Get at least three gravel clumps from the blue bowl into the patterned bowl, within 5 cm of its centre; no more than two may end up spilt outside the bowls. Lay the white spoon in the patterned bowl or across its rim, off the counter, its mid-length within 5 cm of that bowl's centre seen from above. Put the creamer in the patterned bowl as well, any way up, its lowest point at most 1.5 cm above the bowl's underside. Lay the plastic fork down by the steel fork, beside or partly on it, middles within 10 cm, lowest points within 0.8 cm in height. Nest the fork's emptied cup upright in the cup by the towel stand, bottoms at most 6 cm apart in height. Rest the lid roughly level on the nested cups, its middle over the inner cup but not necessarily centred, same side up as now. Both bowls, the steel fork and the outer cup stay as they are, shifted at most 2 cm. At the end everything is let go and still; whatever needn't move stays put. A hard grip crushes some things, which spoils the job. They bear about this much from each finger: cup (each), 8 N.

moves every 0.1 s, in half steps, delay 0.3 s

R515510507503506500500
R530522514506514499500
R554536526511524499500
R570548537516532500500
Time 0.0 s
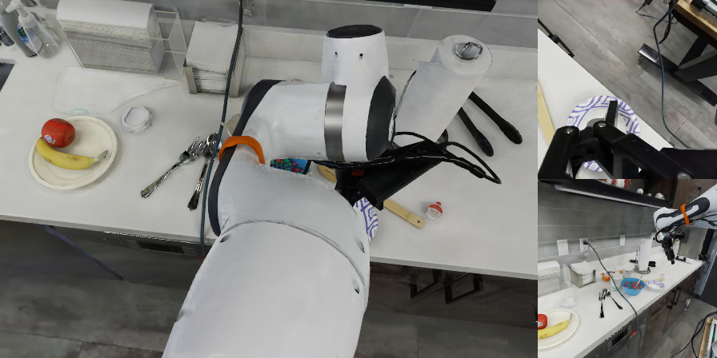C564 R548671309517591462417492445088e497575227

R565546540516532500500
R569548546516534500500
R568548550517536501500
R566546552517534501500
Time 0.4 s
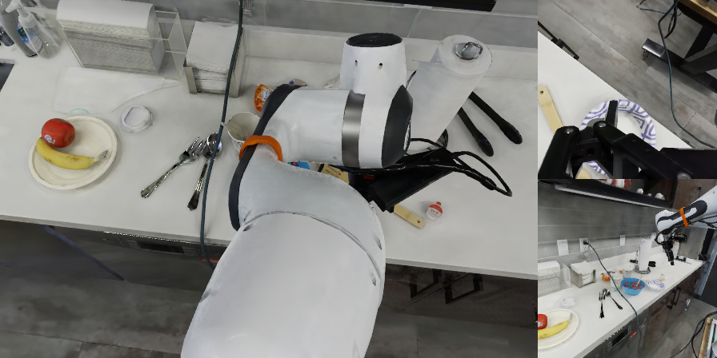C564 R555676310514592465412495452088e498576230

R572546551517536501500
R576548552518538500500
R572546551517536498500
R575548551517536498500
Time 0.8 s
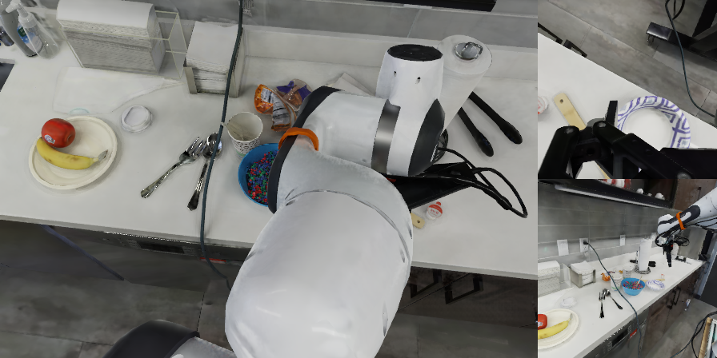C564 R564683315509595470406498466088e502579236

R576550552517536498500
R572546551517534498500
R576548552517536498500
R578548553518538500500
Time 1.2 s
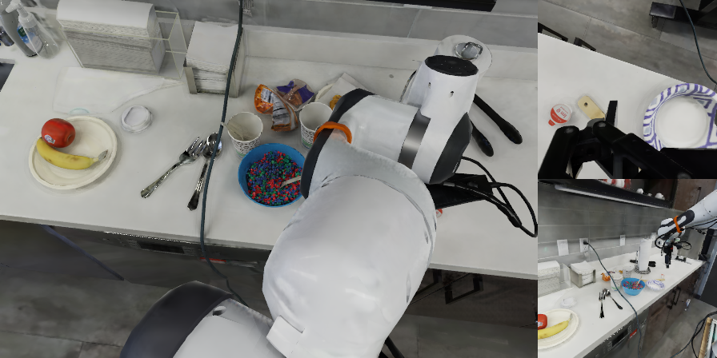C564 R574690320505597476401501483088e507583243

R575546551516536500500
R579548552517536498500
R582550552517536498500
R579548552517534498500
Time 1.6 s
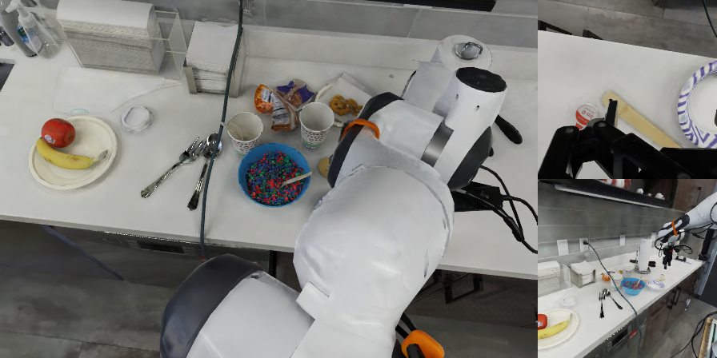C564 R584697325502599483400502500088e512588249

R574544548516532500500
R567538544514528499500
R557532541511524499500
R548526536510520498500
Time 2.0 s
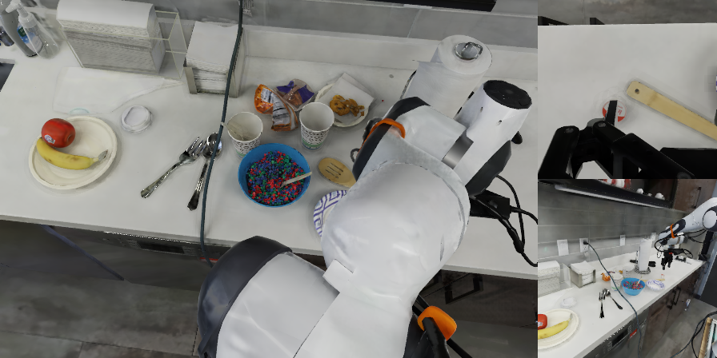C564 R594704329500600490401501516088e517594255

R539522534510518498500
R528514528508514499500
R524510525507512501500
R523508522506510499500
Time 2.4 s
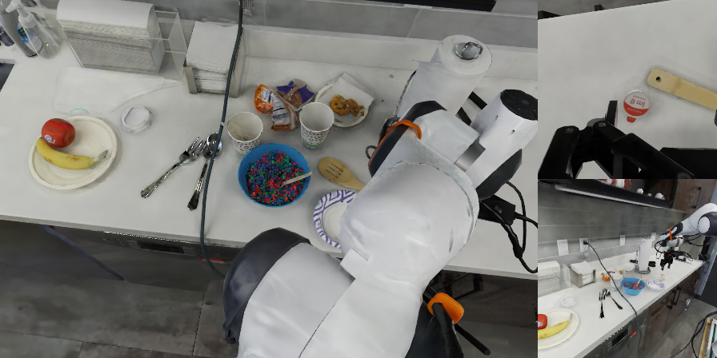C564 R601709333499600495404501527088e521599258

R526510522506510499500
R526512522506510499500
R526514522508510499500
R523512522507510501500
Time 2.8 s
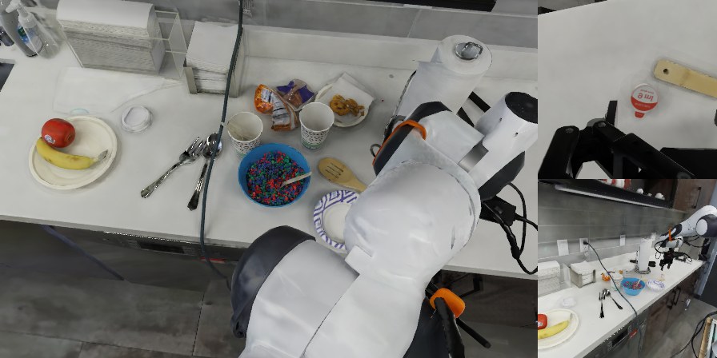C564 R604711334499600496405501531088e523601259

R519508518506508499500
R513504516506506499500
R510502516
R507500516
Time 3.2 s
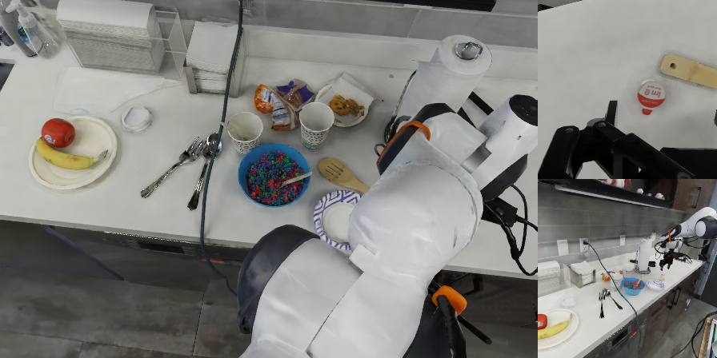C564 R606712335499600498406500534088e524603260

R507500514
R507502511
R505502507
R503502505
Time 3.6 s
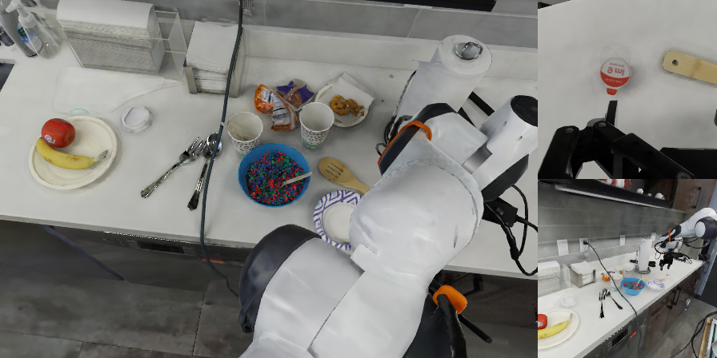C564 R607712336500600499407500536088e524603261

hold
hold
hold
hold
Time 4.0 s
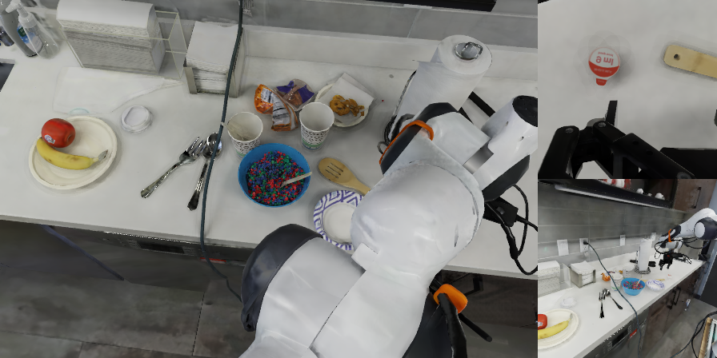C564 R607712337500600500407500537088e525604261

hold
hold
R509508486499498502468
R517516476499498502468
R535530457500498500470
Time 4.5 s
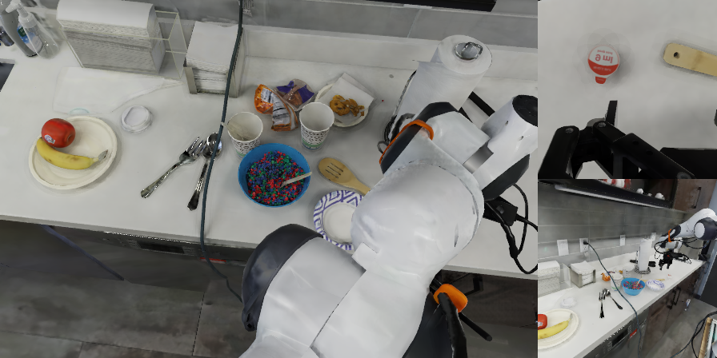C564 R607713338500600500407500537088e525604261

R546538444500498500480
R538534454500496500489
R531534456
R523530462
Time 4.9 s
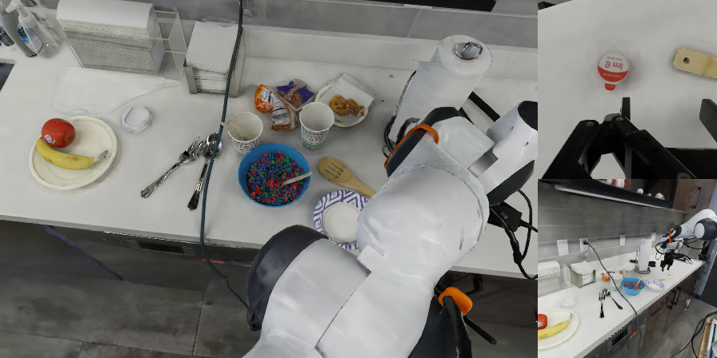C564 R611715335500600500407500538063e527605261

R517528467500494500500
R512530473
R506530479
R501528486502494501500
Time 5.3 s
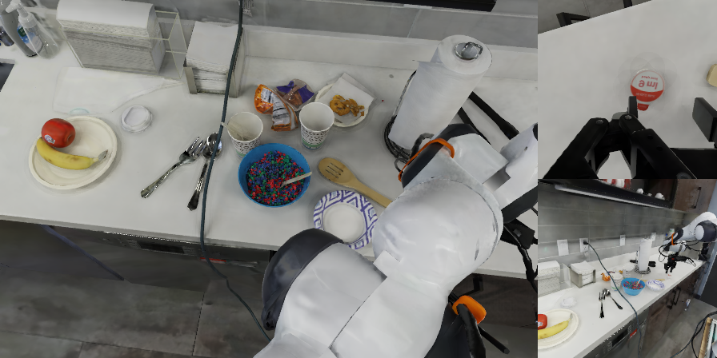C564 R617719328500600499408500539056e530607260

R498522490502494501500
R496520492
R495518493
R495520493
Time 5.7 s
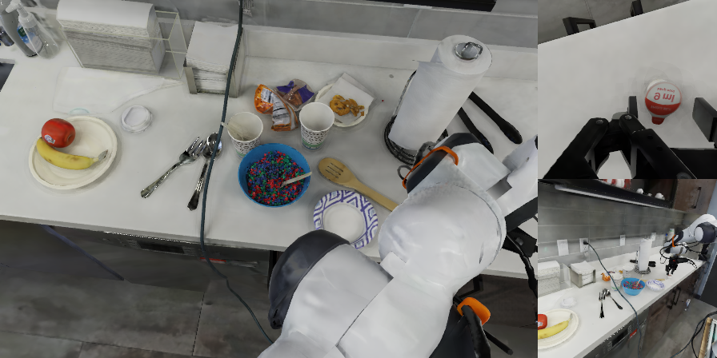C564 R619724326500600499408500539056e532609260

R495522493
R495516493
R495510493
R495504493
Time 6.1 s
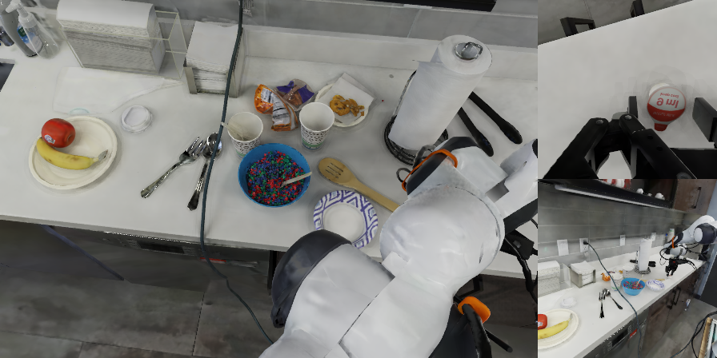C564 R619726326500600499408500538056e532610261

R494502495
R494500495
R494500495
R494498495
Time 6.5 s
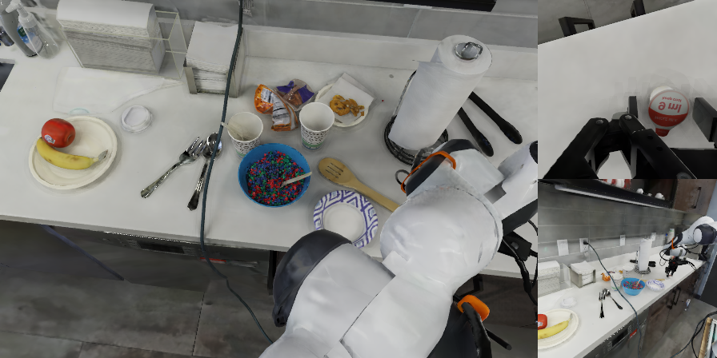C564 R619728325500600499407500538056e533611261

R495496496
R495494496
R496492499
R496494499
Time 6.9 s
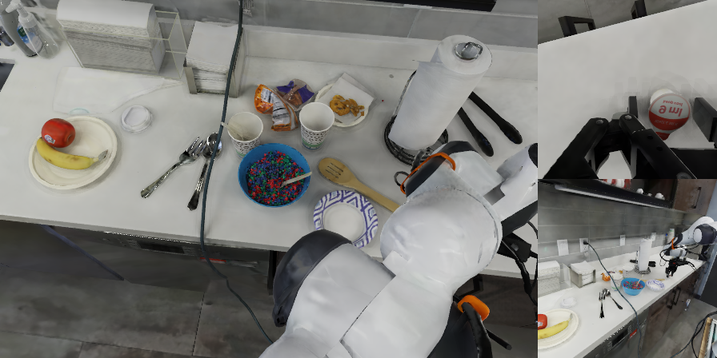C564 R619729325500600500407500536056e533611261

R497496500
hold
hold
hold
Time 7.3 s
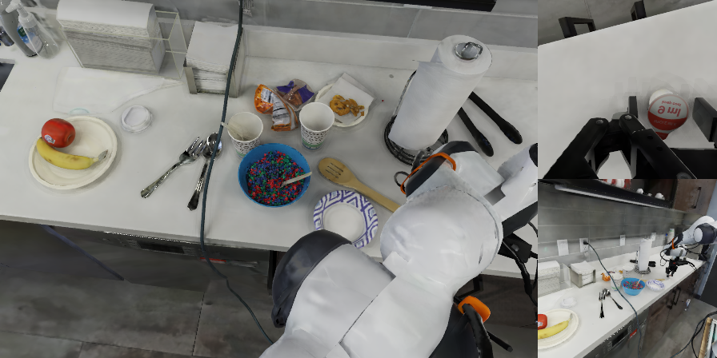C564 R619728325500600500407500536056e532610261

hold
R500500500500500500460
R500500500500500500460
R500500500500500500460
R500500500500500500460
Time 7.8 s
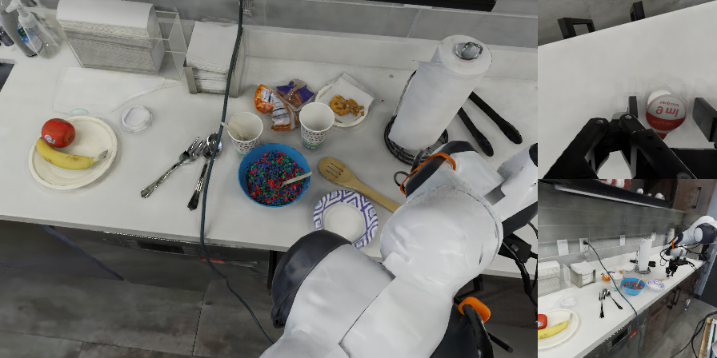C564 R618728325499600500407499536055e532610261

R500500500500500500465
R500500500500500500474
R500500500500500500473
R500500500500500500473
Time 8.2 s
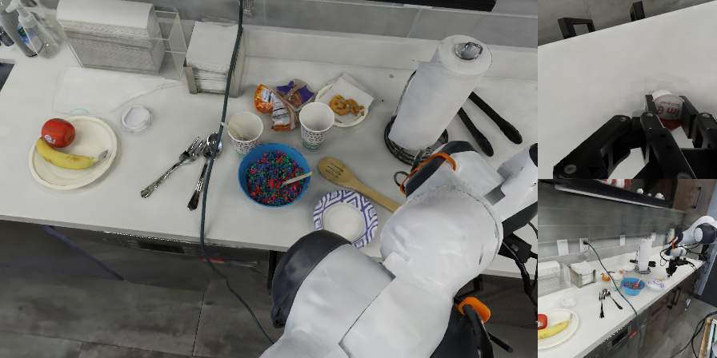C564 R618728325499600500407499536027e532610261

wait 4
R500478500500502500490
R500456500
R490420502500508500490
R477390499497512500490
R445406501496516502490
R418434503496518502490
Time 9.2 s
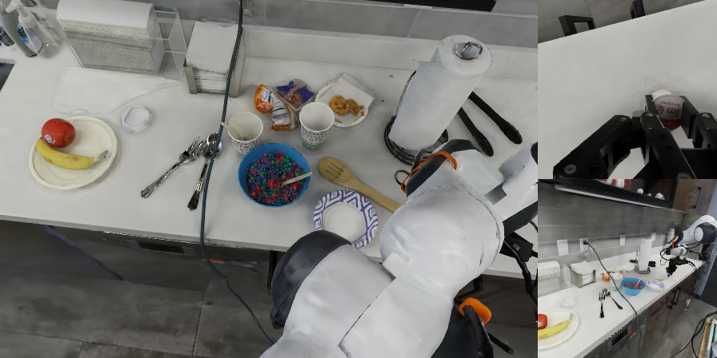C564 R619725326500600501407500536027e531608260

R399466500493518502490
R421488492492514501490
R425496490493514499490
R430496491493514496490
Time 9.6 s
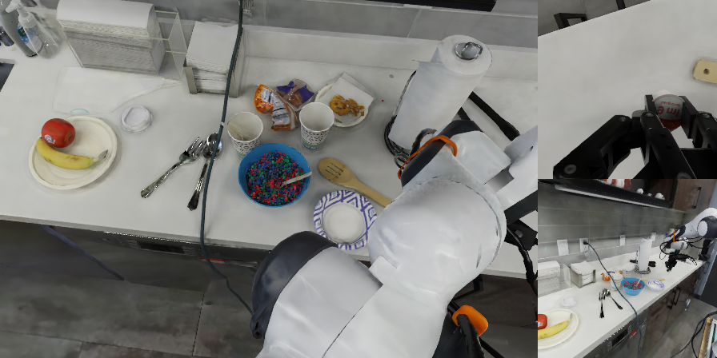C564 R612713329500600503409498541027e526601257

R423496496494516495490
R441494496494512495490
R436492499495512493490
R433492500495514493490
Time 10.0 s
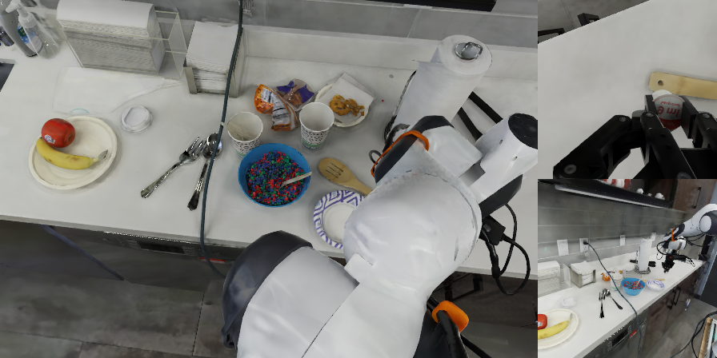C564 R599712331497600502411496546027e520596256

R425492500495516493490
R442492499495514493490
R439492499497514495490
R436492499497514495490
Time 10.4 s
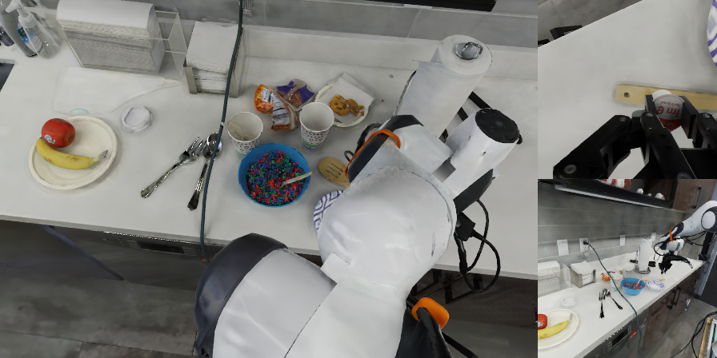C564 R587713333497600501414497551027e515593255

R428492503497516495490
R445492501496512492490
R439492505496512492490
R437494505498514493490
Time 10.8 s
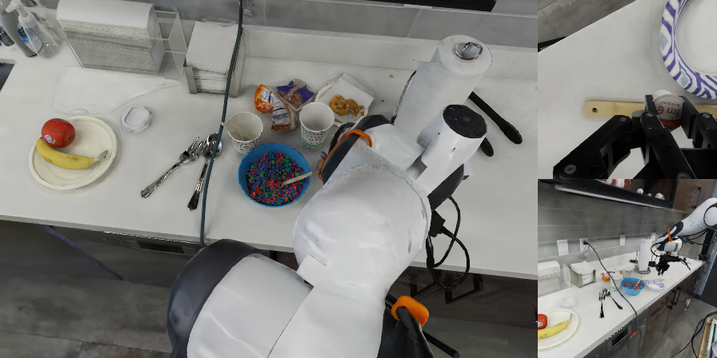C564 R576713334497600501417496556027e510590253

R434494505498514493490
R439512505498514493490
R449526505498512493490
R472524500497508495490
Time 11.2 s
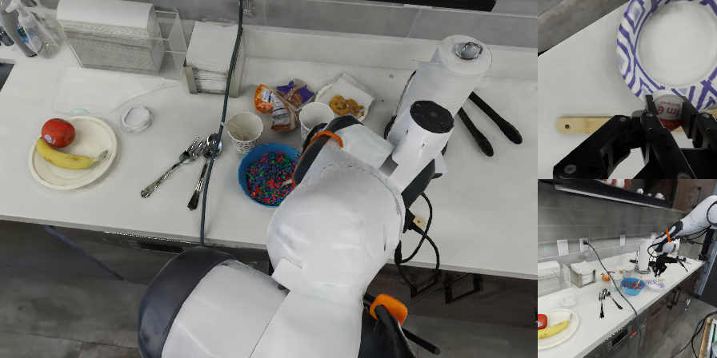C564 R564713336497600501420497560027e506588252

R490532500497506495490
R506534502497506495490
R512538505498504493490
R512538507499504494490
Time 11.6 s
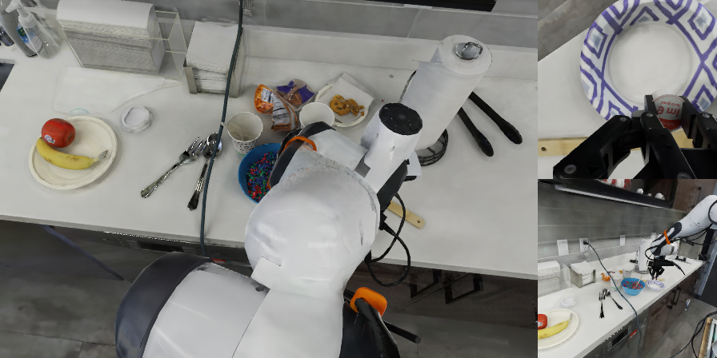C564 R555716337497600501422497563027e503587252

R512536510498504496490
R512532510
R512528510
R513526513
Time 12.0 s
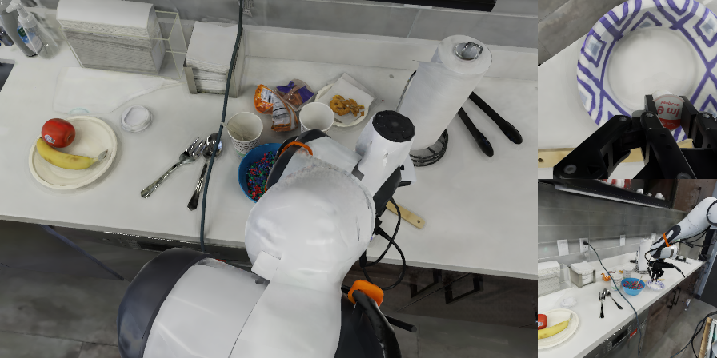C564 R555720336498600500423499563027e503588253

R511526514
R511524514
R511520514
R513514513
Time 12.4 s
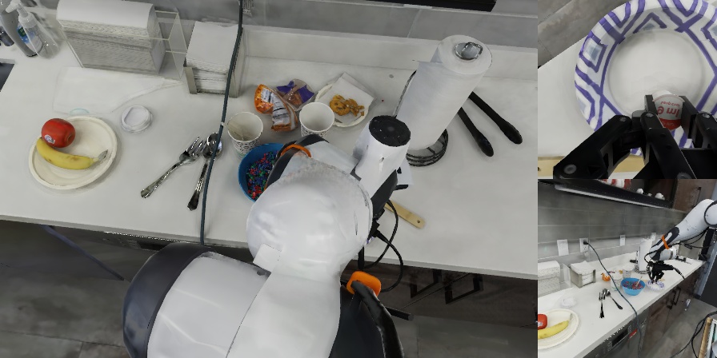C564 R555724335499600499423499563027e503589255

R513510513
R511506514
R511506514
R511506514
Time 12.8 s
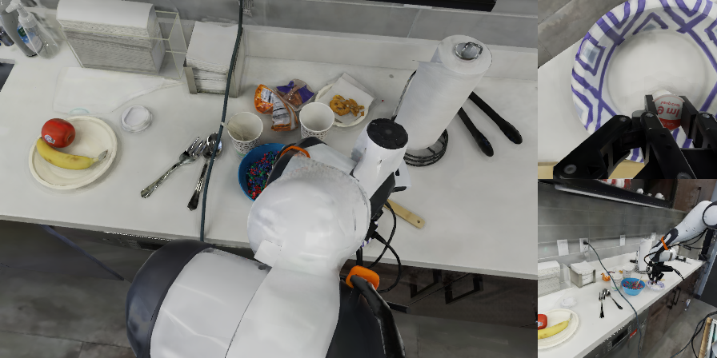C564 R554726335499600499423500564027e504590256

R511506514
R510504513
R507504511
R503502505
hold
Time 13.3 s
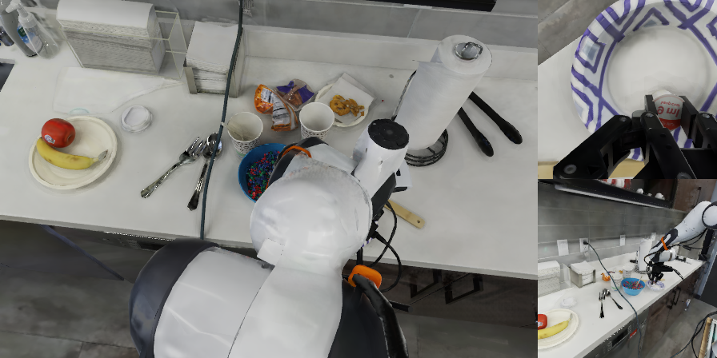C564 R555726336499600500423499564027e504590256

hold
R500496497
R500496497
R498498496
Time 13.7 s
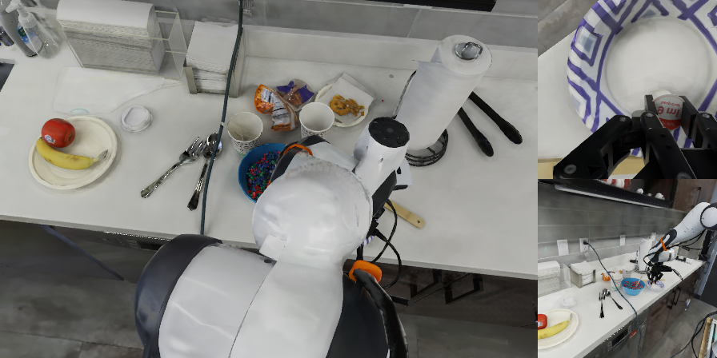C564 R556727338500600500424500565027e504591257

R498498496
R498498496
R498498496
R498498496
R498498496500500500517
R498498496500500500517
R498498496500500500517
R498498496500500500511
R498498496
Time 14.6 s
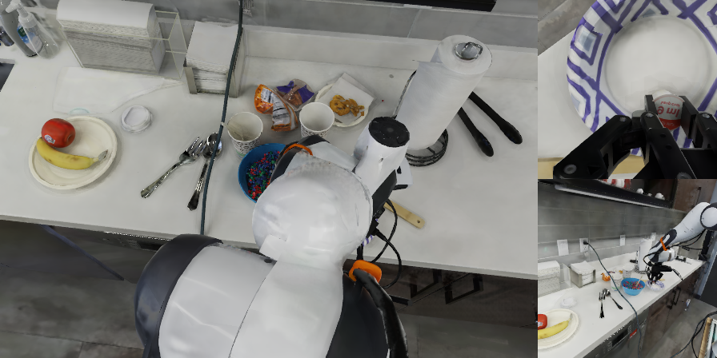C564 R556727338500600500424500565030e504592258

R498498496
R498498496
R498498496
R498498496
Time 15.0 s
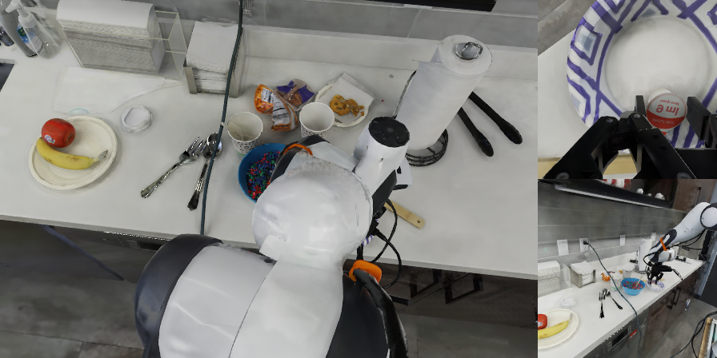C564 R556727338500600500424500565044e504591257

R498498496
R500498497
hold
R500476500
R500456500
R500416500
R500386497
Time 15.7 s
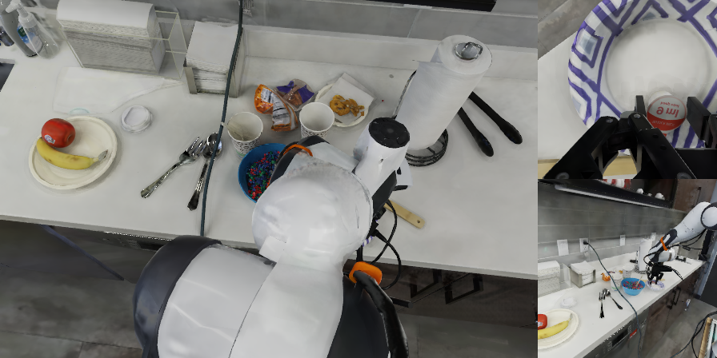C564 R556726337499600500424499565044e504591257

R490364502496510499500
R480354509494522498500
R469386519493534496500
R463424526491542495500
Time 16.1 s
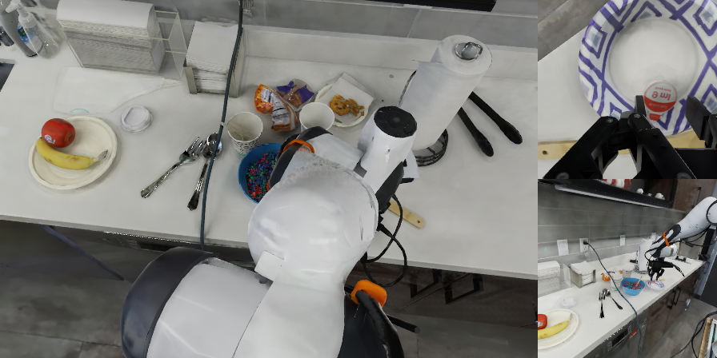C564 R556716337499600501424499565044e503587252

R462464528490548497500
R465488531488550495500
R469498532487552494500
R474500535487552494500
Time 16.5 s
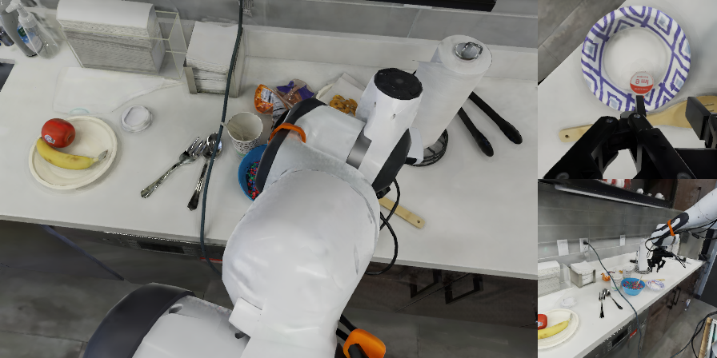C564 R551698339500600499436501577044e500582244

R476500539488554493500
R476502542488552493500
R474502541488552493500
R473502542487552494500
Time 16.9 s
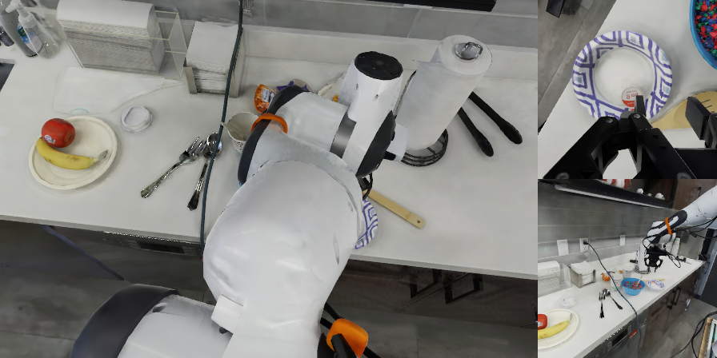C564 R544696341499600494459505591044e498582245

R470502543487554494500
R469500544487554494500
R468502546488552495500
R468502546490548497500
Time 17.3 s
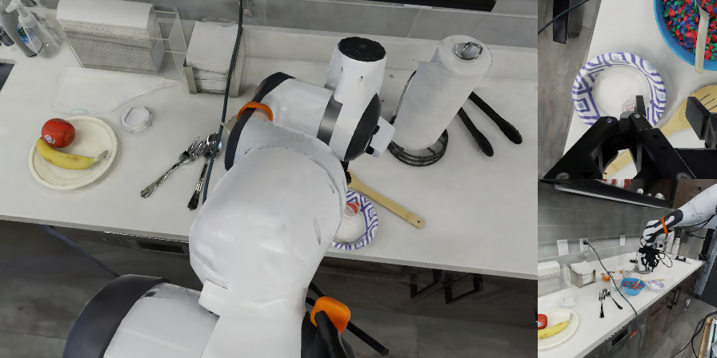C564 R539695344499599490485510598044e496584248

R473504542491538498500
R477506538493532499500
R479506535494528501500
R481508533494526501500
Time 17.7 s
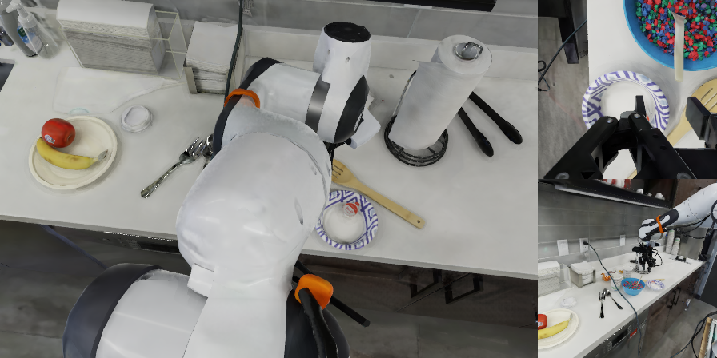C564 R534694347499599485510515598044e495586251

R479506532494522501500
R478506533494522501500
R476506532494522501500
R480508530496516502500
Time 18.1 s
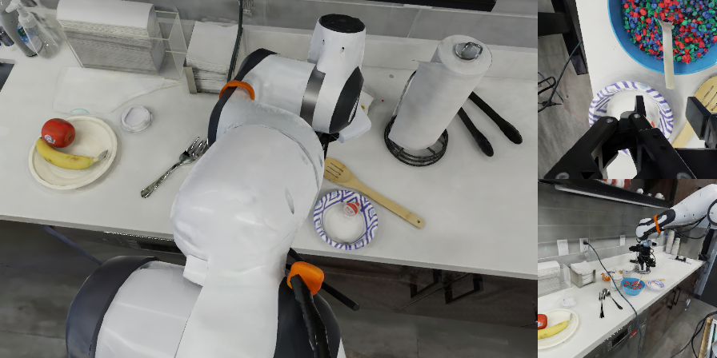C564 R532693349498599483524517596044e494587254

R486510527496510502500
R491510524
R492510522
R492510522
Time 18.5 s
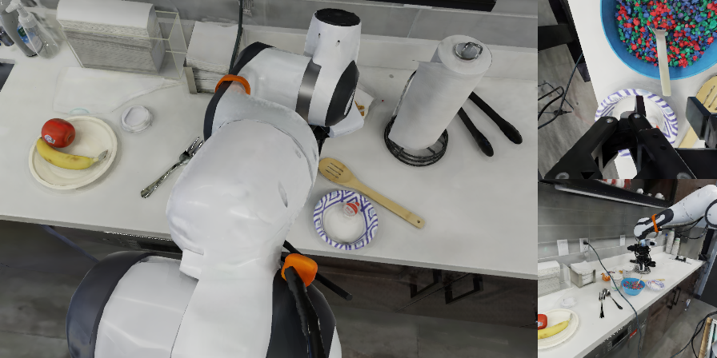C564 R530693350497598482533518593044e493588255

R492510522
R495508519
R497506513
R499504507
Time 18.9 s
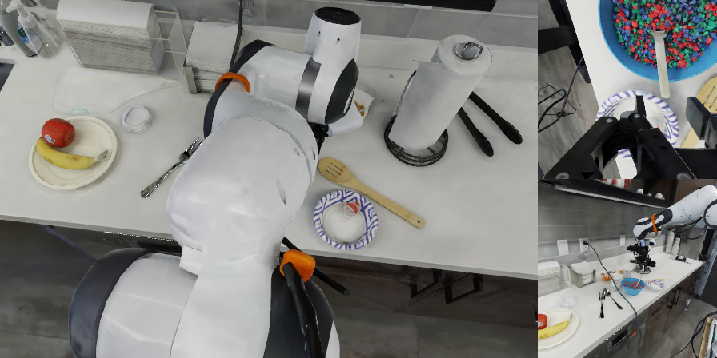C564 R529693351496598481535519592044e493589256

hold
hold
R500496497
R500496497
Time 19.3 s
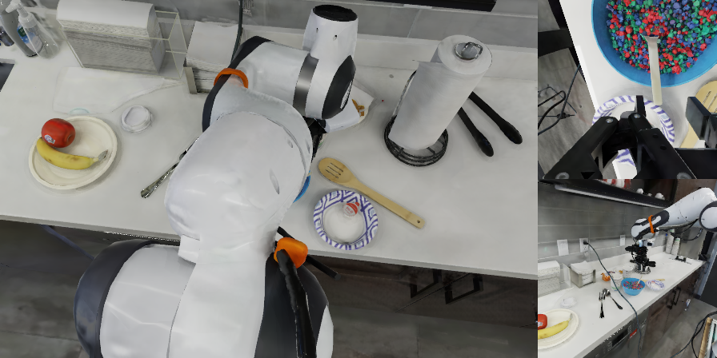C564 R528694354496598481535520592044e493591259

R498498496
R498498496
R498498496
R498498496
R498498496
R498498496
R497514495502498501488
R494530492502496501488
R490548490502496501490
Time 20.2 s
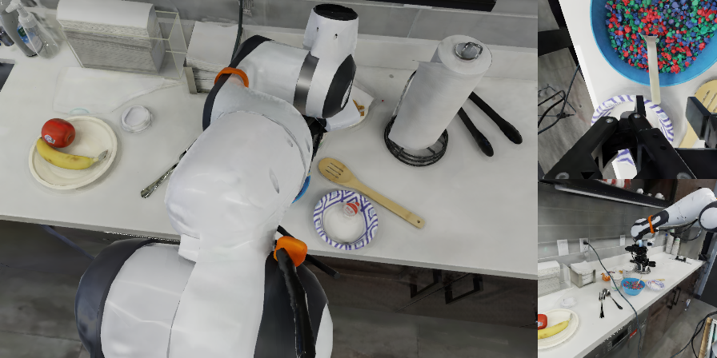C564 R529694354496598481535520592044e493591259

R491558492
R491554498
R496550502505498497500
R496546505505498497500
